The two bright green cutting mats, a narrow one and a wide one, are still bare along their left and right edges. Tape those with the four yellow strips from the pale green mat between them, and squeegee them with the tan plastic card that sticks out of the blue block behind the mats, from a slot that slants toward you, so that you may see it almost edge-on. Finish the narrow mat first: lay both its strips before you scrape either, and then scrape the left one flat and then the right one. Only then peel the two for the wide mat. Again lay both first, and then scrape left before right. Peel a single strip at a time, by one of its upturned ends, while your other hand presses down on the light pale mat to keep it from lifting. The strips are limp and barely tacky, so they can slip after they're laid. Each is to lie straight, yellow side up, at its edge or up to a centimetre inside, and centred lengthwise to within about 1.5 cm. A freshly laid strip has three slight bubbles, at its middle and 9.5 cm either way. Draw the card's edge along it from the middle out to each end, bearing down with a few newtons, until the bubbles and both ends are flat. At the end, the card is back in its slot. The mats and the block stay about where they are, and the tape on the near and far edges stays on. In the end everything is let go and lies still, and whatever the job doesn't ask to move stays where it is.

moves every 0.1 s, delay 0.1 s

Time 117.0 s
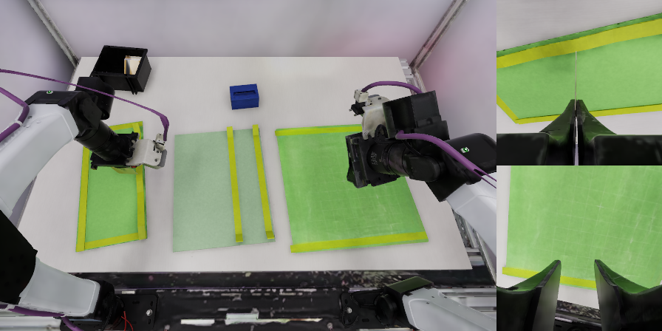C563 R559637316487586549597500526035 L424657333514599509489510401000

L513503509502512496500
L512501506502508496500
L511500505502505497500
L511500504502504497500
L511500504502503497500
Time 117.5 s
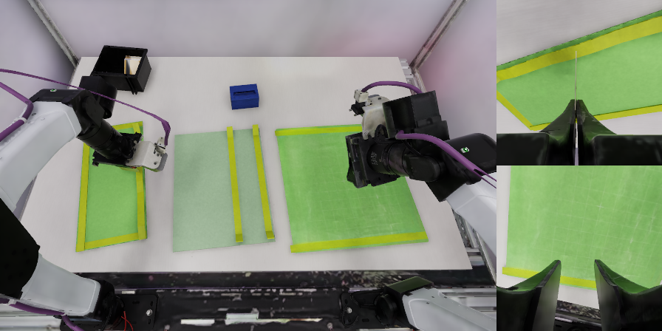C563 R559637316487586549597500526035 L425657334515599508479511403000

L510500503502502497500
L508500503501502497500
L505500502
L503500500
hold
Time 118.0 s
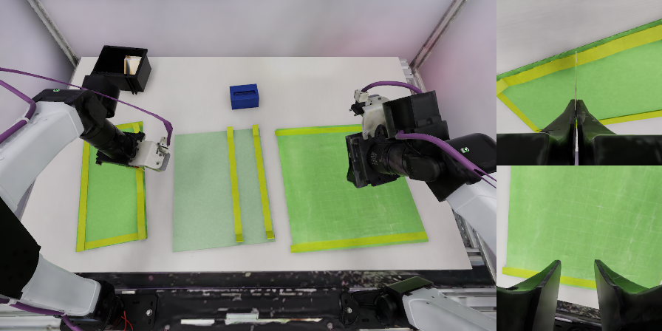C563 R559637316487586549597500526035 L427657335518598509477513403000

hold
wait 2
L499503500
L499506500
L499509500
L499511499
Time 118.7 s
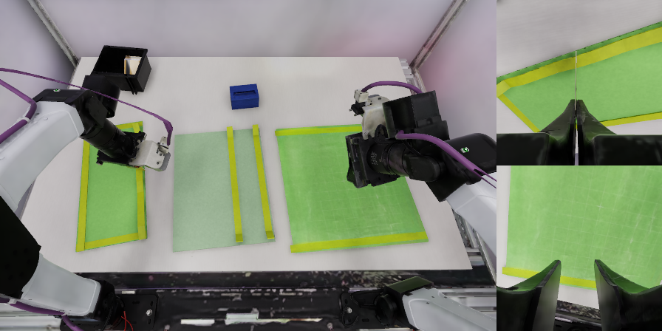C563 R559637316487586549597500526035 L428658336518598509477514404000

L499513497
L499516495
L499517493
L499518493
L498517493
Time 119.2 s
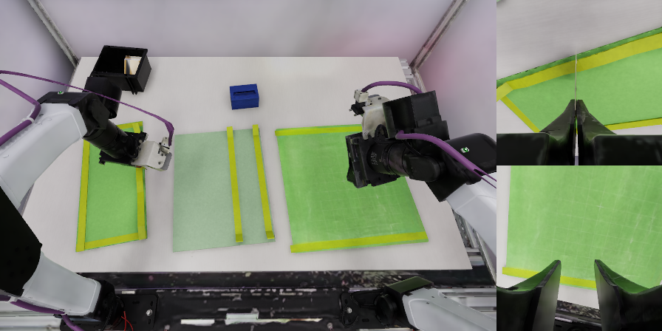C563 R559637316487586549597500526035 L428660337519598511477515404000

L498517493
L498515492
L500500500500500500500
hold
L500499500
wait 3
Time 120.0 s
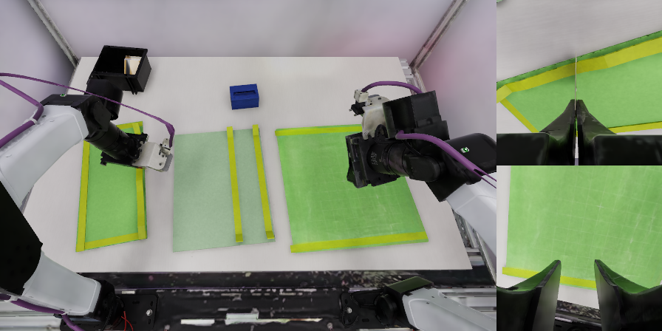C563 R559637316487586549597500526035 L428661338519598511477516404000

L498502499498499500500
L496505499497499500500
L498506488497499500500
L500506475
L503507463
L503507453497499500500
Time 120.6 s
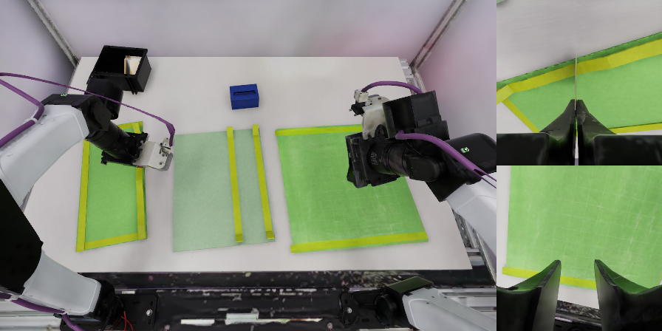C563 R559637316487586549597500526035 L428661338519597513477517404000

L504507448495499500500
L504507448495498500500
L503508449495497500500
L503508449495497501500
L503508449495496501500
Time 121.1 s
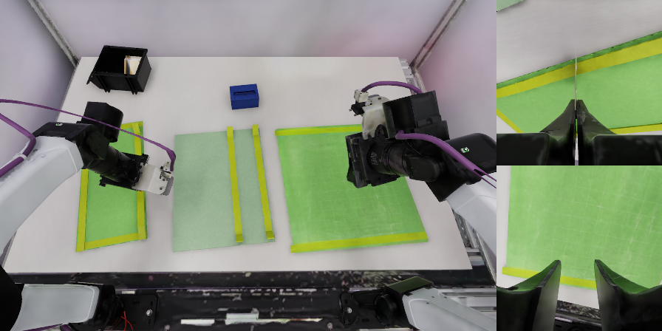C563 R559637316487586549597500526035 L430661324519597514475519405000

L503510449494496501500
L502510448494496502500
L501511448494495503500
L500512448494495504500
L498512449493495505500
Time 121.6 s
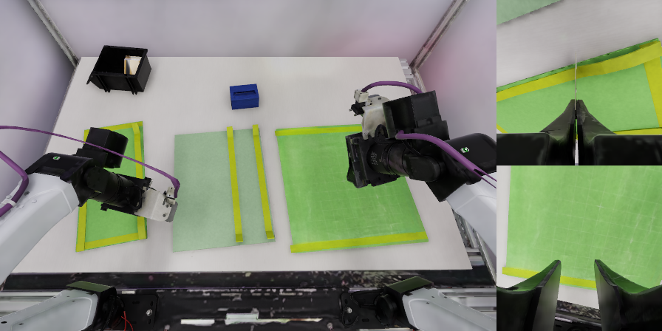C563 R559637316487586549597500526035 L434661311521597516474521406000

L496513452492494505500
L493513454492494505500
L492514456492494505500
L492514456492494504500
L492514455491494504500
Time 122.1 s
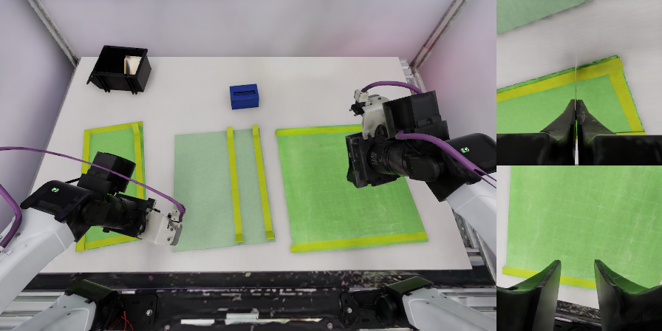C563 R559637316487586549597500526035 L437661301520596518473523406000

L491515455491494505500
L491515454490494505500
L490515455490494505500
L488503462490493505500
L487491469490493505500
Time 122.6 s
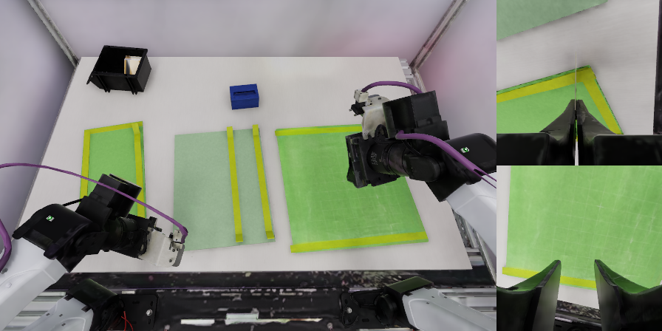C563 R559637316487586549597500526035 L439661292521596518473524407000

L486480477491494505500
L489470486494495504500
L492476492497496503500
L492491491496496504500
L492504490496496504500
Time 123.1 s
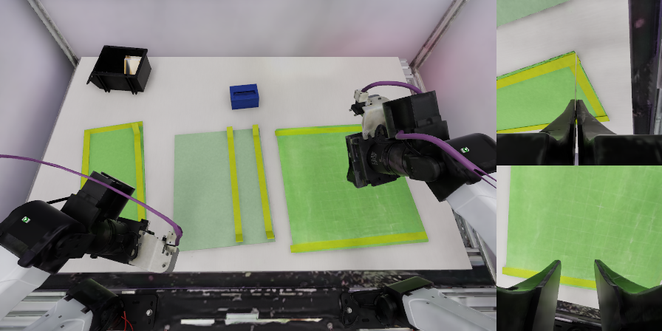C563 R559637316487586549597500526035 L438653287519597514475518405000

L493508492496497504500
L500500500500500500500
hold
hold
hold
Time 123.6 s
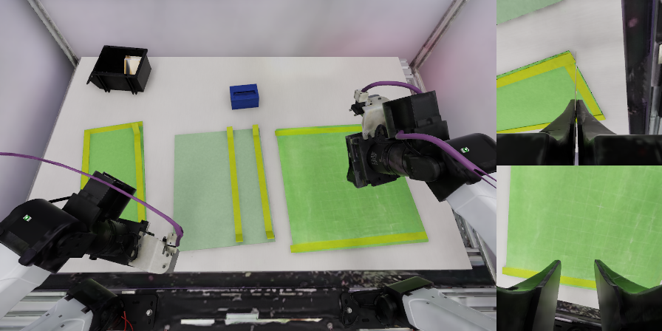C563 R559637316487586549597500526035 L438653286518598511475516404000

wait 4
L497498515
L494497529502499501500
L492495543502499502500
L496497536
L496499538503502501500
L495500539505502501500
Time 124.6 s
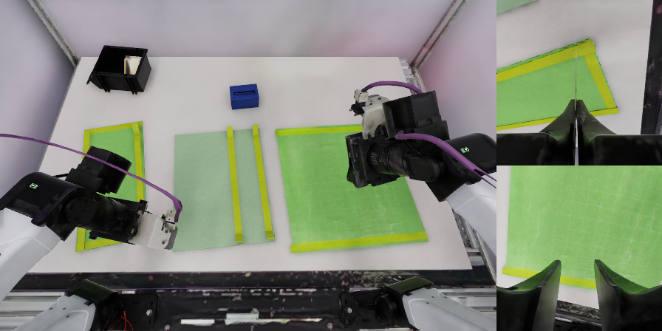C563 R559637316487586549597500526035 L435652295516598510477514404000

L492498547506500501500
L492503551505500502500
L492508552505500502500
L492510549505500502500
L493507538505500502500
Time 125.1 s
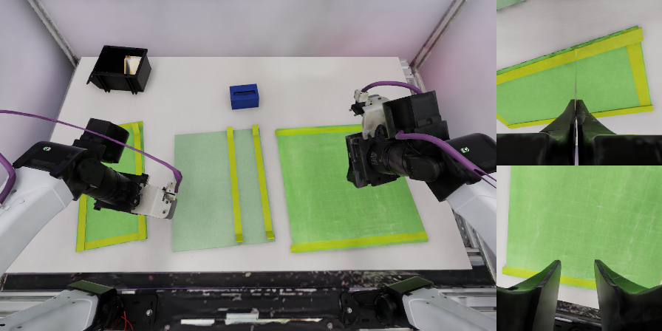C563 R559637316487586549597500526035 L433654311514598513478516404000

L493506533505500502500
L493505528505500502500
L492506527504500502500
L492507524503499502500
L493505521503499502500
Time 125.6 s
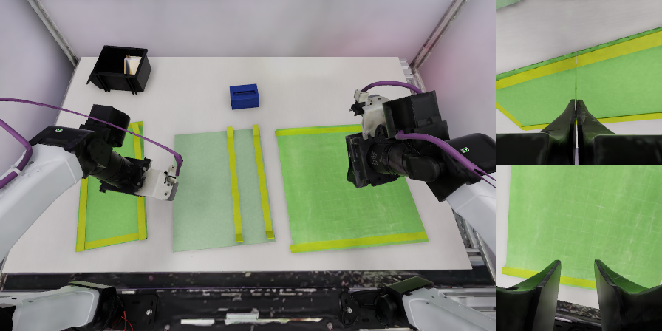C563 R559637316487586549597500526035 L432657321514598515477518404000

L494503517503499502500
L494503515503499503500
L494503514502499503500
L493504514502499503500
L492503514502499503500
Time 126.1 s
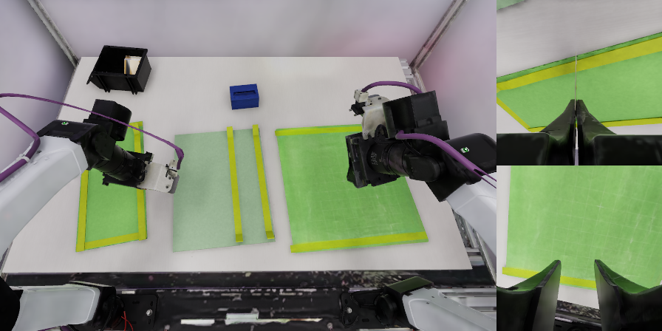C563 R559637316487586549597500526035 L431659326514598516477519405000

L492502511502499503500
L493501508502499503500
L494500505502499502500
L494501504501498502500
L494501503501498502500
